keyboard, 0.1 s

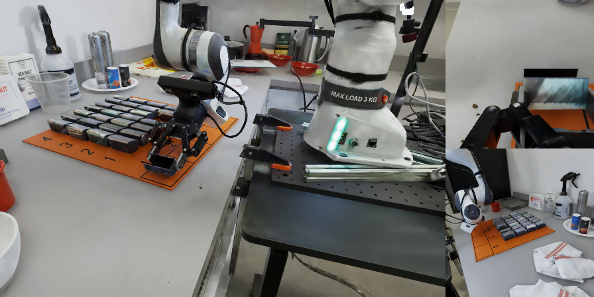R -113 316 476, -32 49 -81, -93 1 37, 64. Camera 350, 3 50 87, 100 -5 0

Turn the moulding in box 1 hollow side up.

> f1 x13
